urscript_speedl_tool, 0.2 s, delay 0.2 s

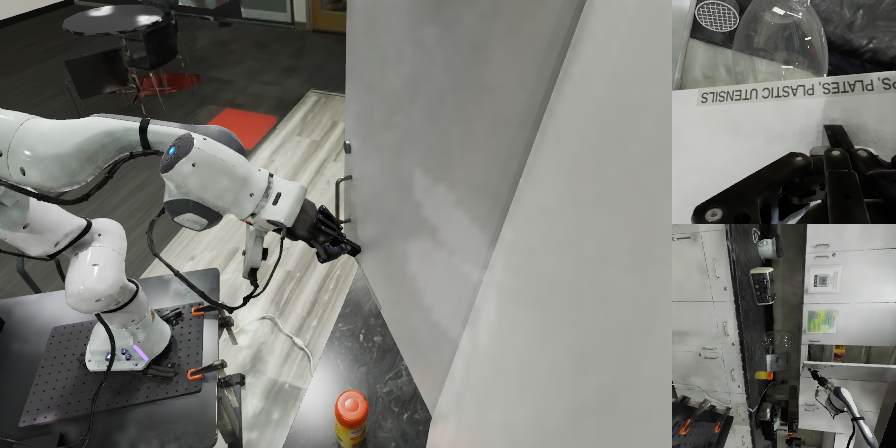R 31 532 509, 74 67 9, -12 0 99, 0. Camera 1050, 0 68 74, 100 0 0

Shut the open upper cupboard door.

speedl(in_tool([-0.094, 0.021, 0.112, 0.26, -0.08, 0.22]), a=5)
rq_move(255)
